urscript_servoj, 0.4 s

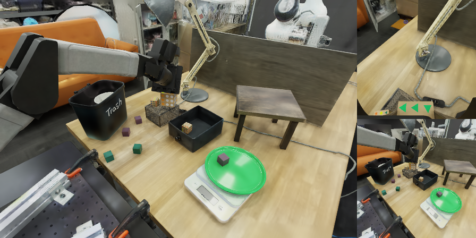R joints -1 148 128 -16 -24 -15, 661 46 132, 76 39 -53, 45 -89 -1, 52. Camera 188 -396 473, 62 52 -59, 64 -77 0
servoj([-0.0179, 2.5780, 2.2354, -0.2738, -0.4167, -0.2623])
rq_move(76)

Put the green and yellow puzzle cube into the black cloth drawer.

servoj([-0.0649, 2.4099, 2.0694, -0.1741, -0.3110, -0.1713])
rq_move(216)
